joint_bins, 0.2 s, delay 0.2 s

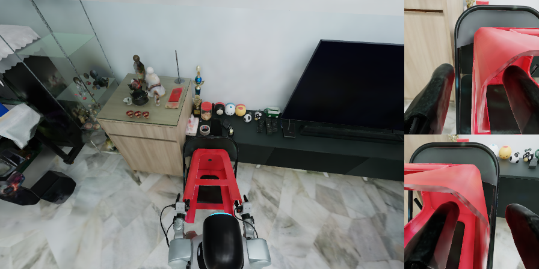R joints 6 1 -9 29 4 -33 20, 293 -173 307, 99 13 -10, 13 -99 -3, 48. L joints 10 3 5 19 -3 -27 -13, 301 169 306, 99 -9 -10, -9 -100 2, 47. Camera -49 63 1351, 62 0 -78, 0 -100 1

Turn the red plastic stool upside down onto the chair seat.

128 129 128 128 128 128 127 15 128 128 128 128 128 128 128 11
